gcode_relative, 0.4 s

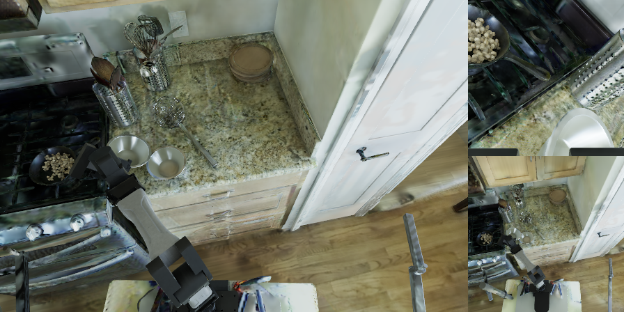R 380 270 157, 69 55 -48, 72 -51 46, 5. Camera -88 -86 966, 52 -1 -86, -2 -100 0

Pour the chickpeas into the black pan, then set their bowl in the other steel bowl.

G91 G1 X6.1 Y-41.5 Z-21.4 A-6.7 B-2.0 C-5.9 S0.0
